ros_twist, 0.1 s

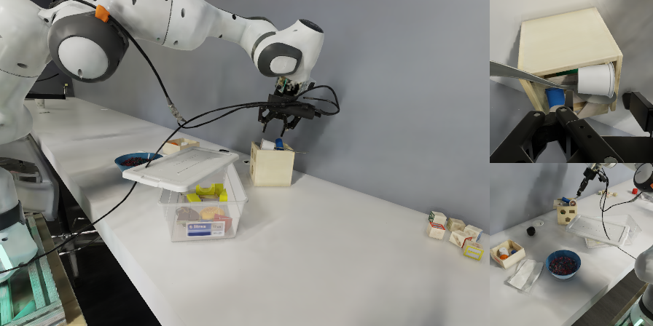R 718 -241 213, 25 45 -86, -69 70 17, 60. Camera 60 -749 367, 68 66 -32, 71 -71 6

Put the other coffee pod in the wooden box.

twist: {linear: {x: 0.012, y: 0.035, z: -0.077}, angular: {x: 0.10, y: -0.01, z: 0.06}}
gripper: {position: 0.060}
